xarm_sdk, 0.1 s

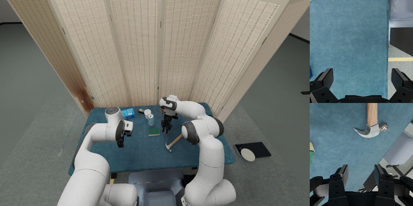R 486 -76 129, -65 25 -71, -72 -48 50, 40. L 328 243 297, -2 0 -100, -100 2 2, 85. Camera -87 42 1128, 68 -3 -73, -4 -100 1
right.set_servo_cartesian([485.5, -75.7, 129.0, 145.2, 29.5, -75.3])
right.set_gripper_position(403)
left.set_servo_cartesian([327.7, 243.4, 296.7, 178.8, -0.2, -91.0])
left.set_gripper_position(849)

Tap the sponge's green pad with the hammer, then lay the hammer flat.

right.set_servo_cartesian([461.0, -97.0, 135.1, 167.9, 36.0, -33.9])
right.set_gripper_position(405)
